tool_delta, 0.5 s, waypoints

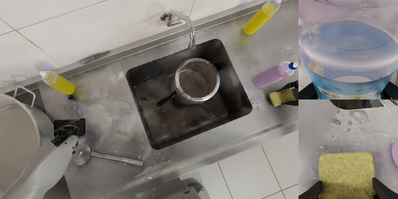R 594 869 148, -58 80 -14, -27 -2 96, 54. L -339 863 27, -35 91 22, -94 -34 -5, 71. Camera 1197, 0 99 16, 100 0 0

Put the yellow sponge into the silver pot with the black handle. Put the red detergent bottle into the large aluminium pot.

R571489492499499500490 L485504451501499499485
